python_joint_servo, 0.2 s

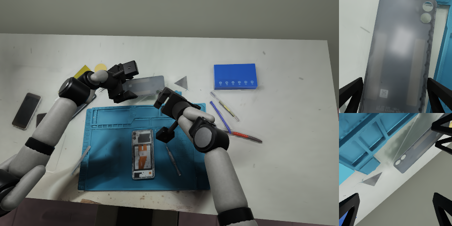R joints -18 59 -27 -100 -70 -28 -16, 526 -227 110, 60 40 -69, 20 77 61, 90. L joints -21 -18 -11 -62 -55 30 -64, 592 -69 50, 20 -49 -85, -94 -34 -2, 76. Camera 277 -301 760, 30 12 -95, 9 -99 -9
right.servo_j([-0.318, 1.021, -0.472, -1.750, -1.229, -0.496, -0.283])
right.gripper.move(0.090)
left.servo_j([-0.368, -0.307, -0.198, -1.075, -0.956, 0.524, -1.120])
left.gripper.move(0.076)

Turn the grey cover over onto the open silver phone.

right.servo_j([-0.168, 1.216, -0.493, -2.046, -1.186, -0.248, -0.151])
left.servo_j([-0.280, -0.164, -0.313, -1.418, -0.915, 0.702, -1.292])
left.gripper.move(0.066)
